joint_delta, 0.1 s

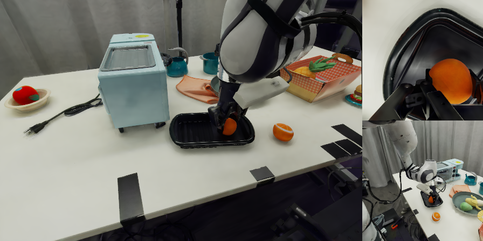R joints 13 18 -1 -139 0 158 7, 475 96 26, -1 -1 -100, -8 100 -1, 49. Camera 147 387 388, 73 -30 -62, -41 -91 -3

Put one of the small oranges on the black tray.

R502505499503499511504459
